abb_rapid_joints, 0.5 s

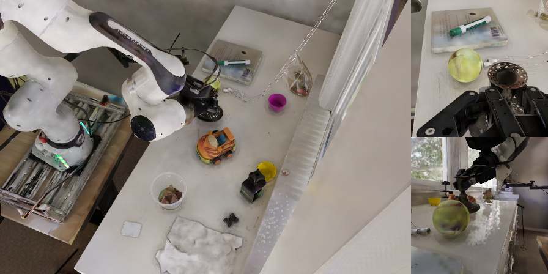R joints -6 -16 10 -149 80 123 53, 453 205 93, 22 82 -52, 97 -24 4, 25. Camera 679 -485 1009, -18 50 -85, 94 33 0
MoveAbsJ [-5.7,-15.9,10.3,-149.2,80.0,123.1,52.8], vmax, fine, tool0;
g_MoveTo 24.5;

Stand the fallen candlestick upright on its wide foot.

MoveAbsJ [-3.9,-15.8,8.0,-158.5,105.3,123.3,38.8], vmax, fine, tool0;
g_MoveTo 0.0;
